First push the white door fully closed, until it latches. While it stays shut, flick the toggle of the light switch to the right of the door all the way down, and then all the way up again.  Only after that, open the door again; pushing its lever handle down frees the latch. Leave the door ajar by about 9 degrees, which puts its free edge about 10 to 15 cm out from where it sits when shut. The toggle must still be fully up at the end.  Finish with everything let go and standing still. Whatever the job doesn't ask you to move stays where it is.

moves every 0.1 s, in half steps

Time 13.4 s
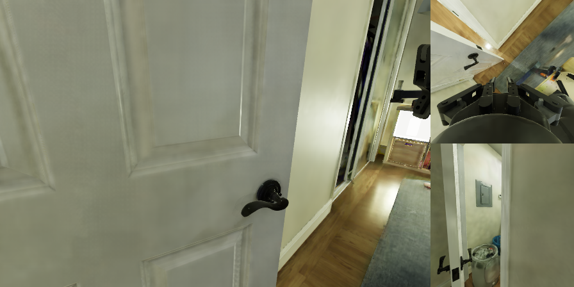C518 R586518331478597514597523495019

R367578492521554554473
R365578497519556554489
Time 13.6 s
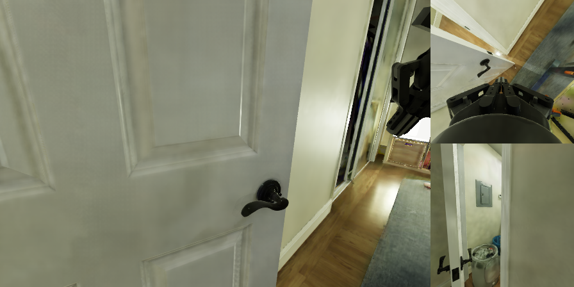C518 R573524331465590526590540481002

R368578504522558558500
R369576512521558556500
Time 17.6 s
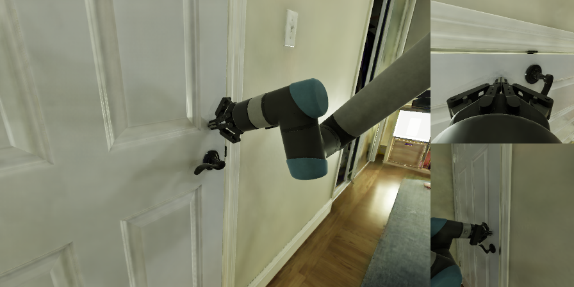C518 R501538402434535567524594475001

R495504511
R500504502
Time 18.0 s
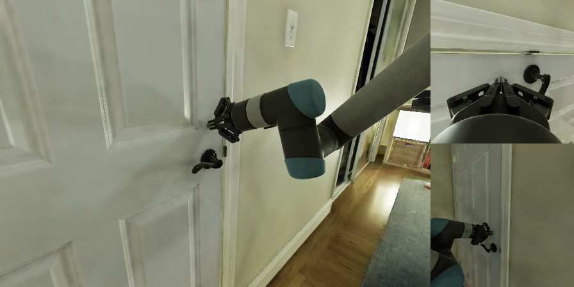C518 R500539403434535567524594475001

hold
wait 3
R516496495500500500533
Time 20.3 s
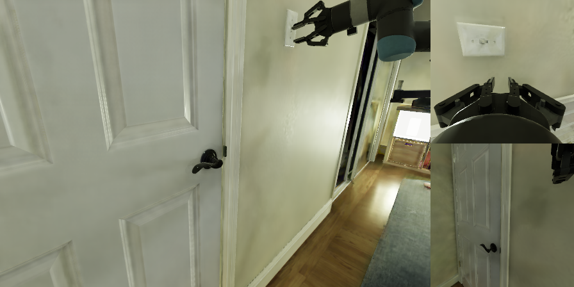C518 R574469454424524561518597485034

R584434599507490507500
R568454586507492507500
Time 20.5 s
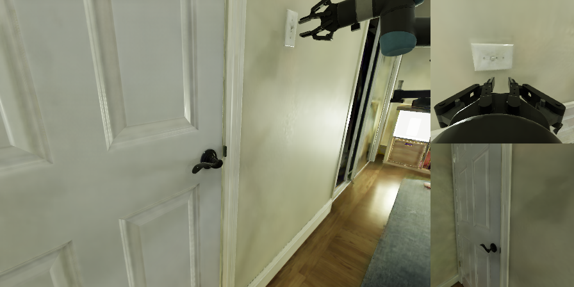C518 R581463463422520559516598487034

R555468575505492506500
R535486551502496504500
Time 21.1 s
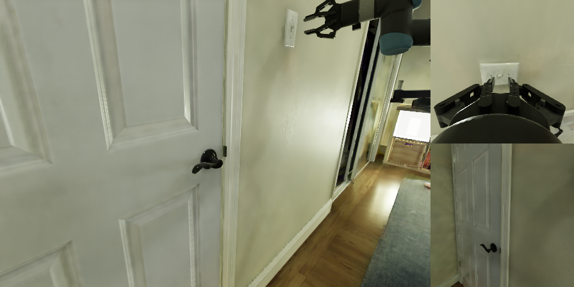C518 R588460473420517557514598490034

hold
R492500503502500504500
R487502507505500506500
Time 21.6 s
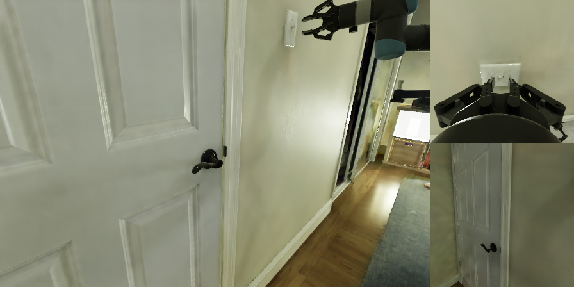C518 R586461475419512558510599493034

R468504519509500515500
R471504517509500515500
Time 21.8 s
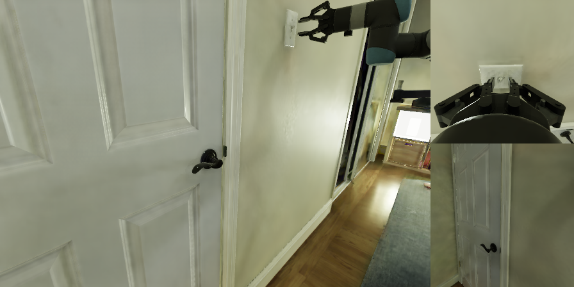C518 R584461477419506558505600496034

R475502512507500513500
R479502510507500509500
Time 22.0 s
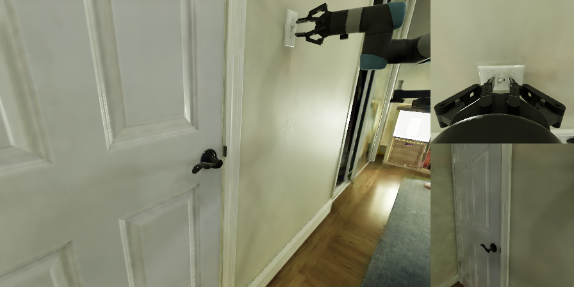C518 R582461478419502559501600498034

R484502503
R488502503
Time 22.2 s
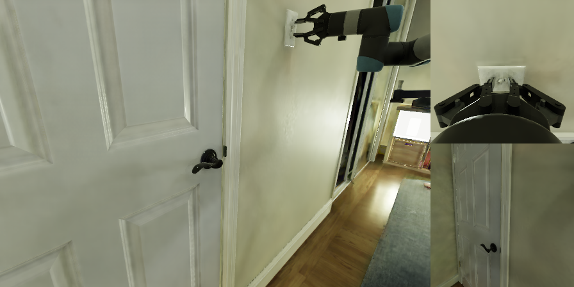C518 R581461479419500559500600500034

R490504499
R492510499
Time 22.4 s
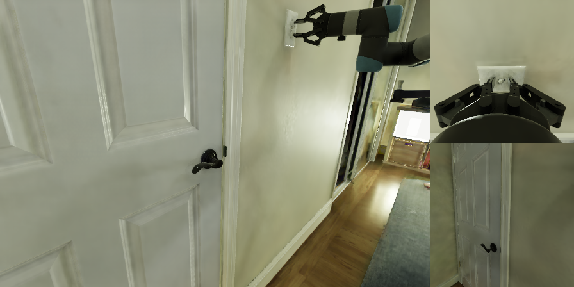C518 R581462479419500559500600500034

R494518499
R496526498
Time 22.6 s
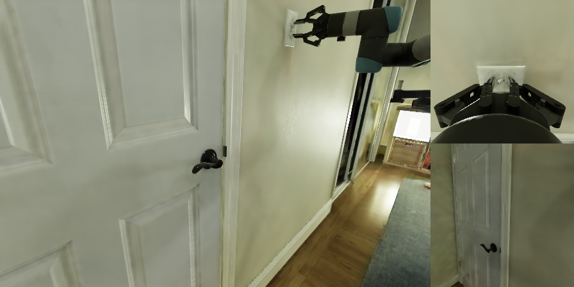C518 R581462479419500559500600501034

R496530498
R496530496
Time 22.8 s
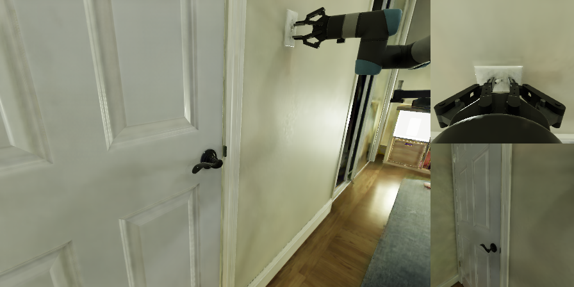C518 R581464479419499559500600501034

R496524498
R496520498
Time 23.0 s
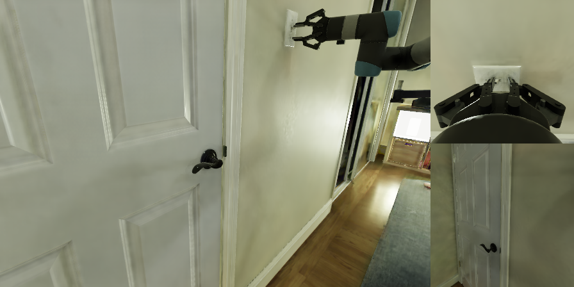C518 R581465479419499559500600501034

R494516499
R496512498
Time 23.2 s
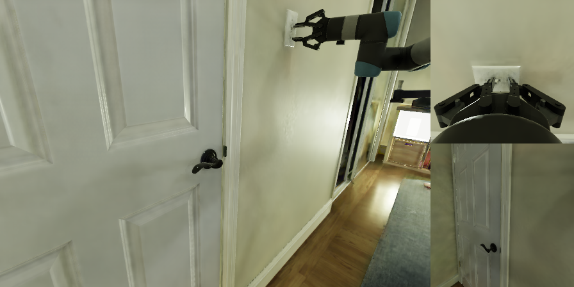C518 R580465479419499559500600501034

R496512498
R496512498
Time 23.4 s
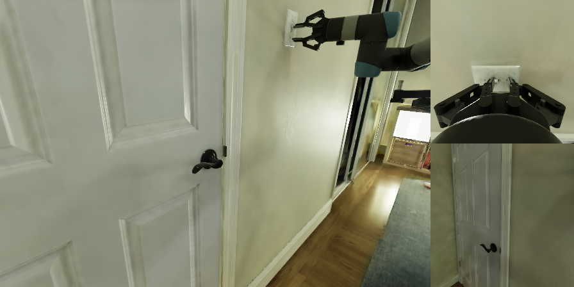C518 R580466479419500559500600500034

R496510498
R498506498
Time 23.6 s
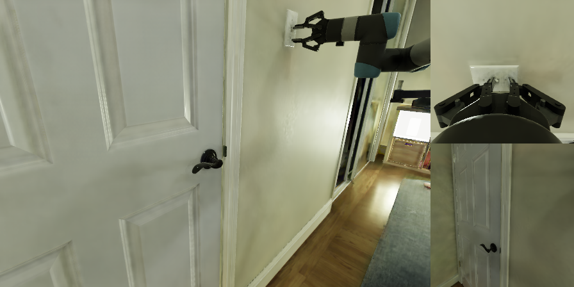C518 R580466479419500558500600500034

hold
hold
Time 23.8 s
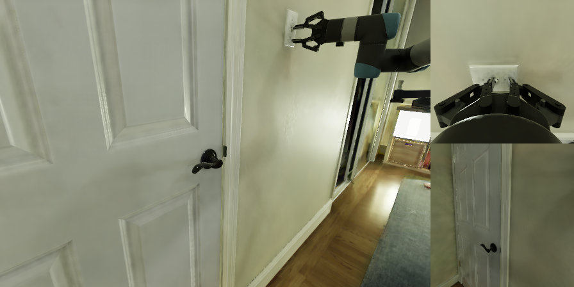C518 R580466479419500558500600500034

hold
R498492500
R498484500
R500470500
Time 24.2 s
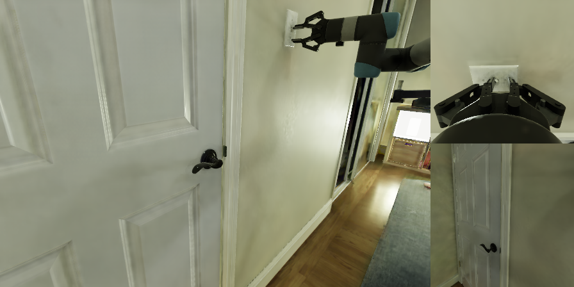C518 R580466479419500558500600499034

R500456498
R500448496
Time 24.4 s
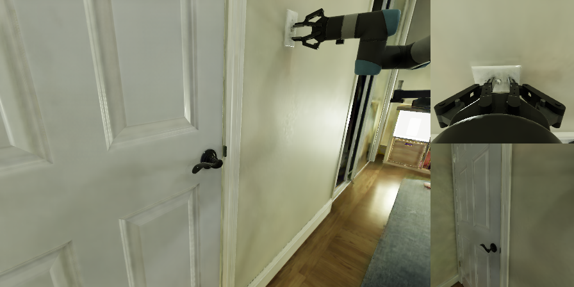C518 R580464479419501558500600498034

R500446496
R500454496
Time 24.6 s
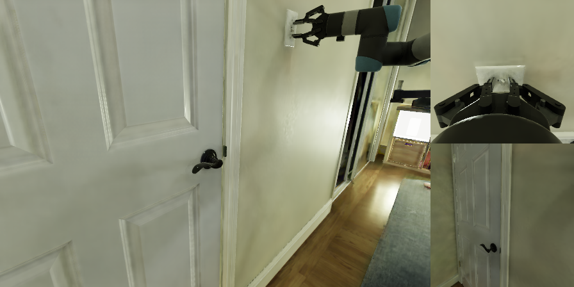C518 R580462479419501558500600498034

R500460496
R499470494
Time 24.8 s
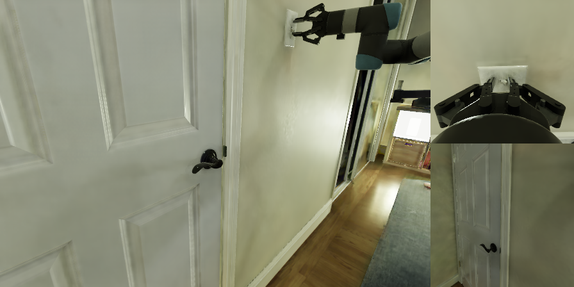C518 R580460480419501558500600498034

R499472494
R499474494
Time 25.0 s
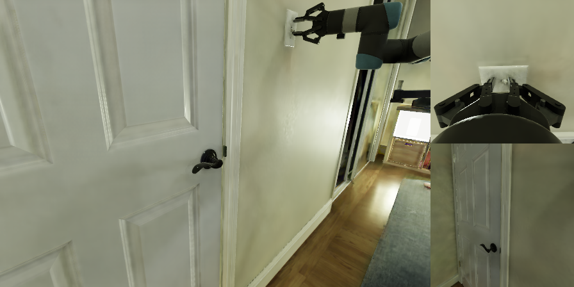C518 R580460479419501558500600498034

R500476496
R499476494
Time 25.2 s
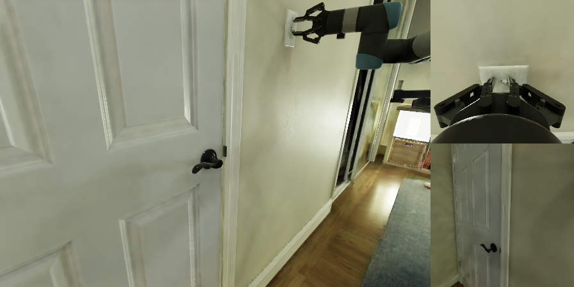C518 R580460479419501558500600498034

R499476494
R500482496
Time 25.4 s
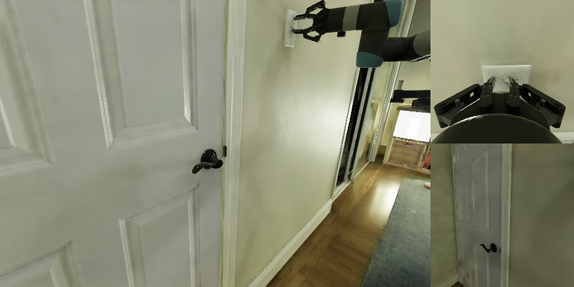C518 R580458479419500558500600499034

R500490498
R500494498
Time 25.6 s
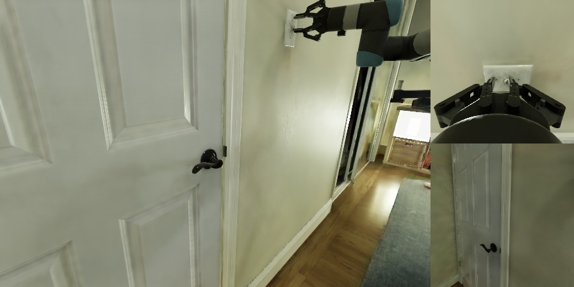C518 R580457479419500558500600500034

hold
hold
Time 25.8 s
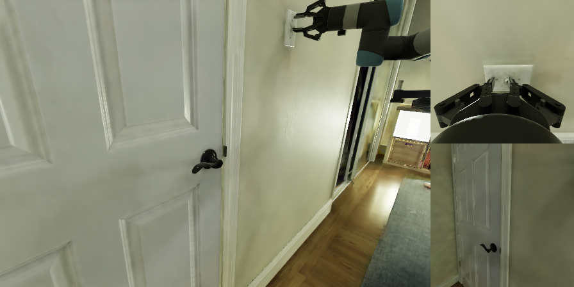C518 R580457479419500558500600500034

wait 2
R509500491
R517500484
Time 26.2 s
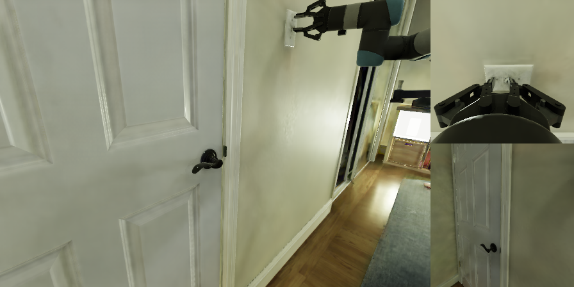C518 R580457478419500558500600500034

R532502459496498496500
R541506442491500493500
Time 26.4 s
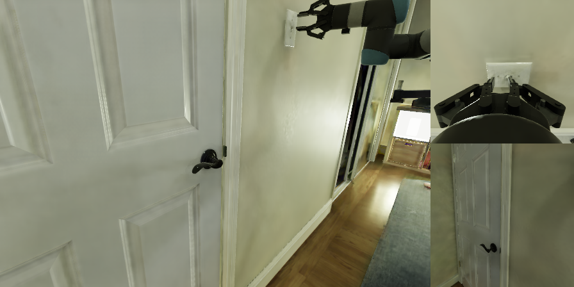C518 R583456474418501558501600499034

R516508408487500489500
R484508391485502487500
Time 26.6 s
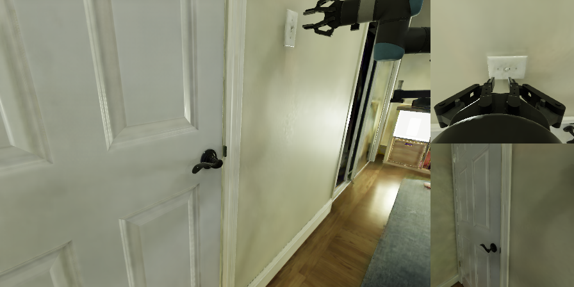C518 R584456466419506558504600495034

R441524379485504485500
R421540381484504483500
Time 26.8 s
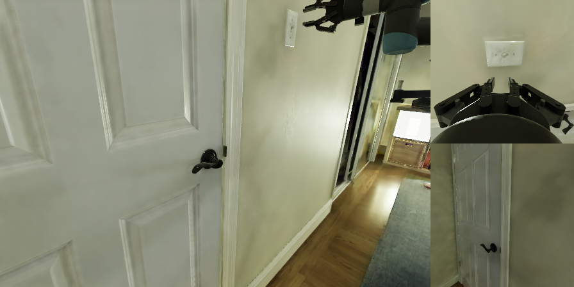C518 R581456457419511558508599492034

R409570388487506487500
R414590394489506489500
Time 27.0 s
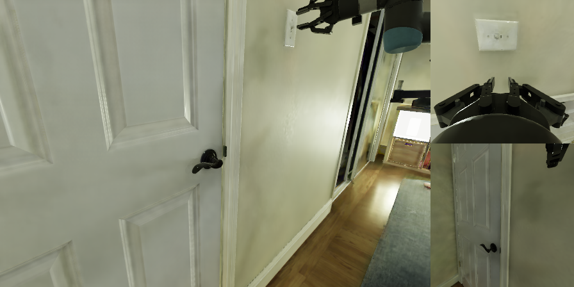C518 R570463444422518559513598487034

R420610401495506494500
R423616405498506498500
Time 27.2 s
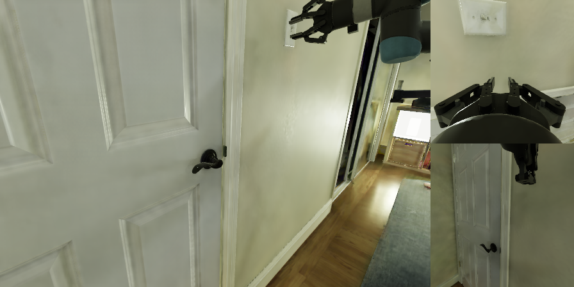C518 R563471435423520561514598486034

R427622408502508502500
R427626410502508502500
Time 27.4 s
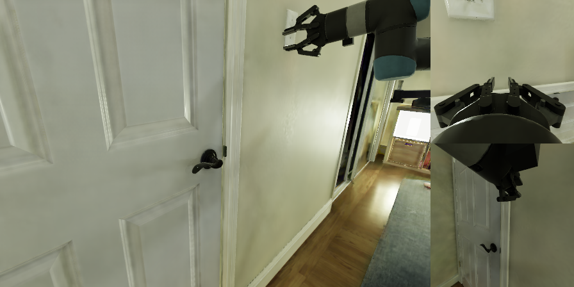C518 R556481427424518563513598487034

R430632412504508504500
R430634414502508504500
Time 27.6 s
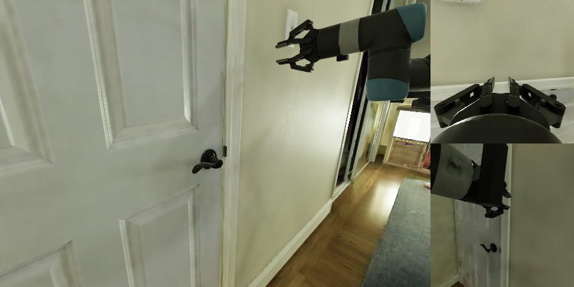C518 R549491419426515565511599490034

R432638414505508506500
R432638414505506506500
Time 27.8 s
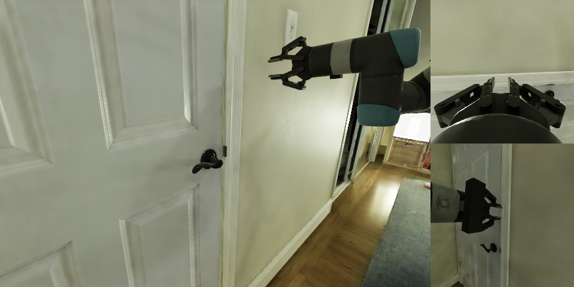C518 R543501412427512567508599492034

R434640414505506506500
R434640416505506506500
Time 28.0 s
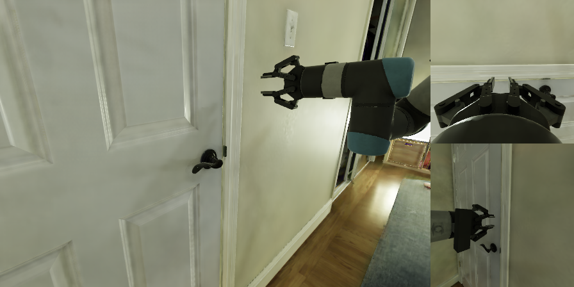C518 R537512404428508569506600494034

R436642416505506506500
R436640414505504506500
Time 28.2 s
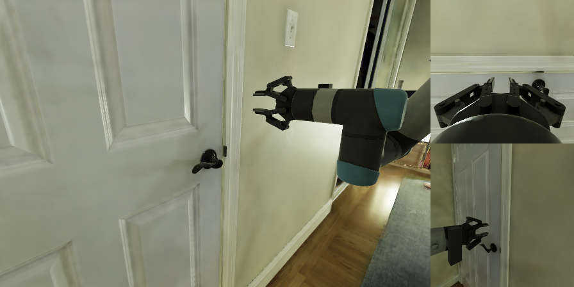C518 R531524396429505570503600497034

R434638414502502504500
R432634416502502504500
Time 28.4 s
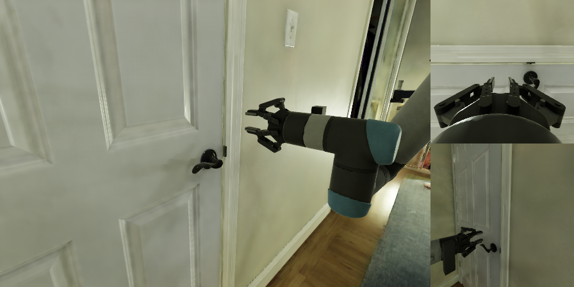C518 R525535388430502571502600498034

R427634424502500504500
R423632429502500504500
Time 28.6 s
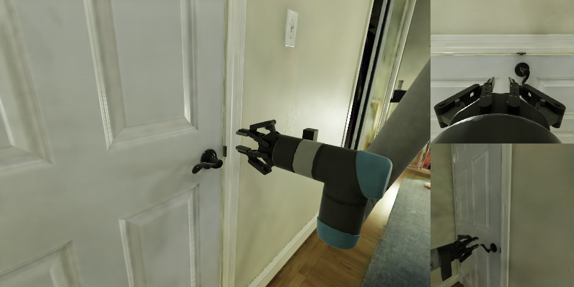C518 R518546382430500571500600499034

R412618458
R406602481
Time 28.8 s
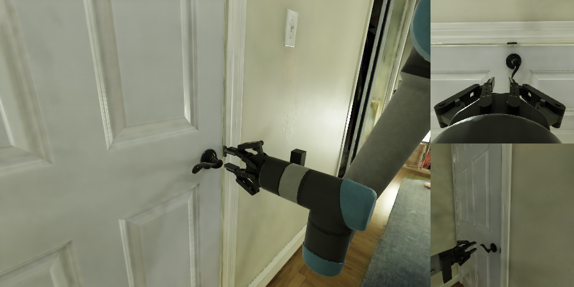C518 R510556378430499571499600500034

R415564518
R429538537
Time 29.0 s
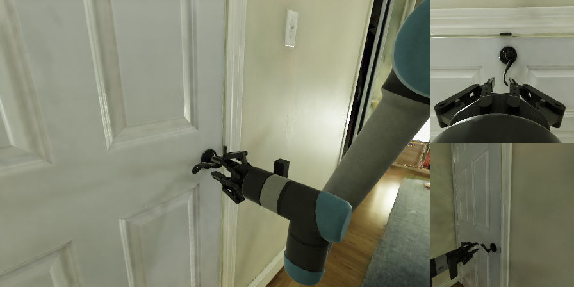C518 R503560378429499571499600500034

R450516547
R458516542
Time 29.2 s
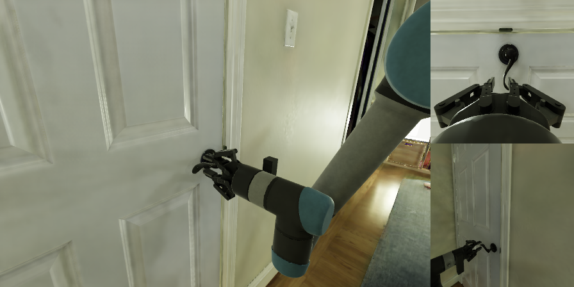C518 R497561383429499571499600500034

R473514531
R478514526
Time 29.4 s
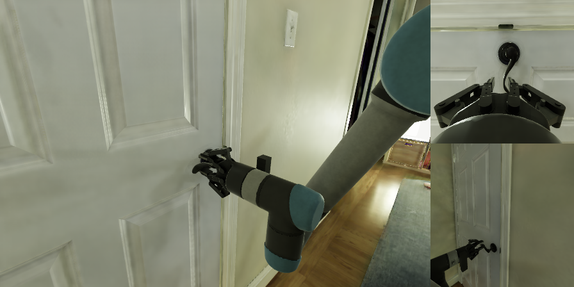C518 R495561385429499571499600500034

R491514515
R497514510
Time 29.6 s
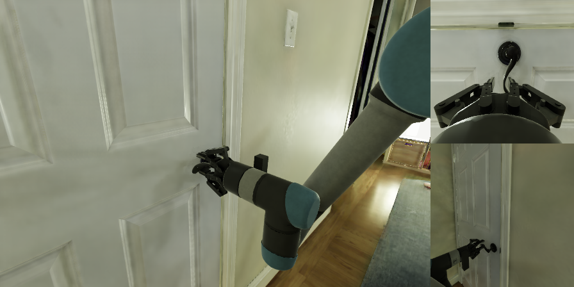C518 R493561387429499571499600500034

R503514506
R503514506
R504514504
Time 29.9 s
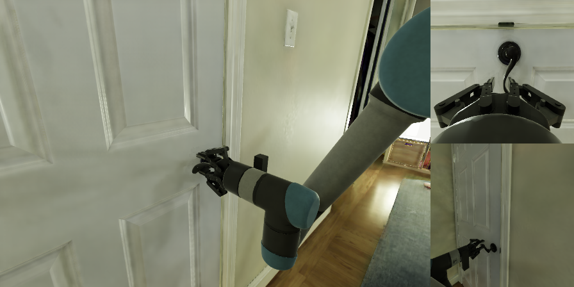C518 R493561387429499571499600500034

R504514504
R502510504
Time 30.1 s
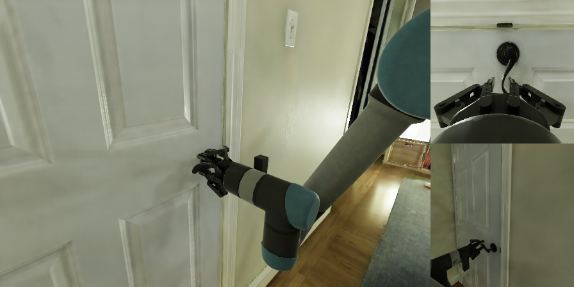C518 R493562387429500571499600500034

R502506502
hold
